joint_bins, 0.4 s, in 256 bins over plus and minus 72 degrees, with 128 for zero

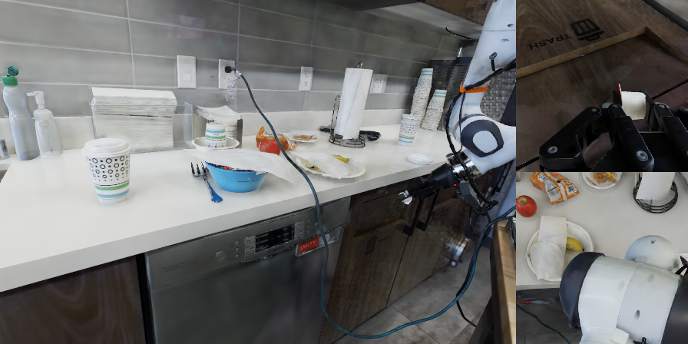R joints -28 27 -19 -147 112 133 -123, 350 -244 -87, 66 16 -74, 32 83 46, 28. Camera 253 732 291, 56 -74 -36, -78 -62 7

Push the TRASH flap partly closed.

128 149 133 138 163 104 100 0
